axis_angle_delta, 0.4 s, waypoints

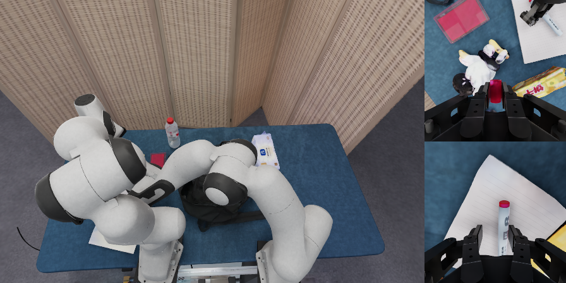R 198 417 30, -9 21 -97, -91 -42 0, 38. L 356 511 196, 0 0 -100, -93 35 0, 16. Camera -185 29 1160, 54 4 -84, 9 -100 1

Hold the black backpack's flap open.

right position: 0.9 -2.7 6.6; rotation: -0.43 -0.09 -0.90 2.6; gripper: 3.8
left position: 0.0 0.0 0.0; gripper: 0.0
